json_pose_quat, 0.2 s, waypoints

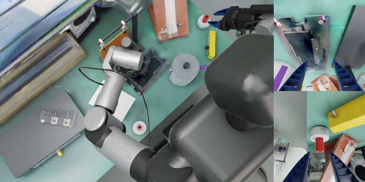R 307 -428 93, 64 13 -76, -19 98 0, 46. L 377 -26 63, 3 -26 -96, 99 11 0, 60. Camera 124 212 1202, 14 -13 -98, -67 -74 0
{"right": {"position": [0.307, -0.428, 0.093], "rotation": [0.346, -0.090, 0.933, 0.034], "gripper": 0.046}, "left": {"position": [0.377, -0.026, 0.063], "rotation": [0.100, 0.663, 0.737, -0.089], "gripper": 0.060}}

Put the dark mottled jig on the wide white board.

{"left": {"position": [0.379, -0.031, 0.047], "rotation": [0.100, 0.663, 0.737, -0.088]}}
